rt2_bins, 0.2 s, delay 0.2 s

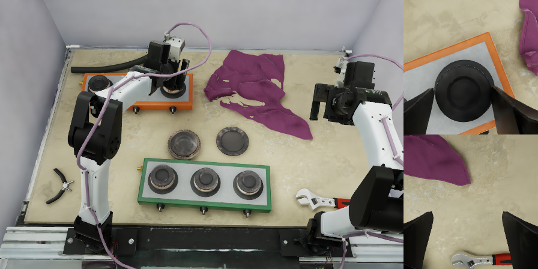R 337 -355 163, 54 -8 -84, -15 -99 0, 87. L 533 123 97, 72 -26 -64, -34 -94 0, 69. Camera -175 32 962, 49 -1 -87, 1 -100 1

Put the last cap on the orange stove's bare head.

0 128 128 128 128 128 128 1 128 128 128 128 128 128 83
